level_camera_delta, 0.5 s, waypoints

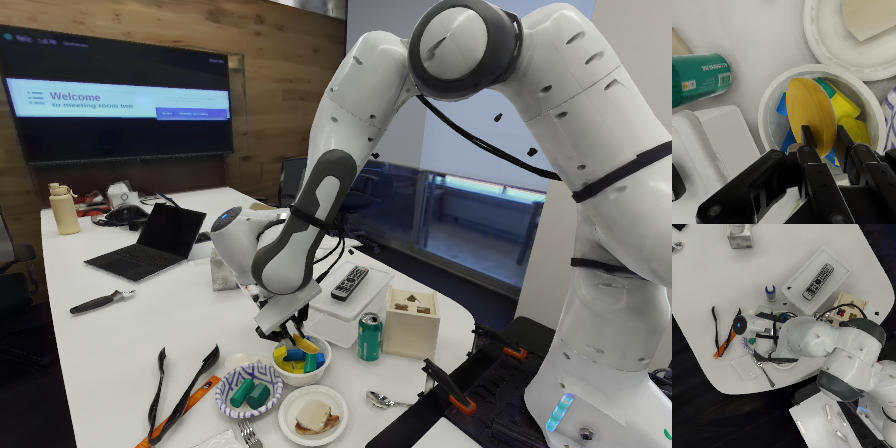R -77 503 634, 34 92 21, -75 40 -53, 20. Camera 641, 1 33 94, 100 -3 0

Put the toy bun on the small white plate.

R527522393521483478480
